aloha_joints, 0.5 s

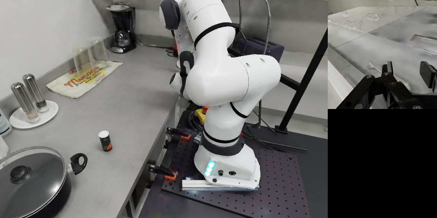R joints -50 55 -17 -117 -61 138 93, 480 25 -58, 20 -76 -62, 18 65 -73, 45. Camera -485 25 682, 74 25 -62, 32 -95 0
[-0.874, 0.967, -0.299, -2.040, -1.071, 2.409, 1.626, 0.52]

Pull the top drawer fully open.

[-0.851, 1.044, -0.377, -2.004, -1.223, 2.487, 1.807, 0.53]
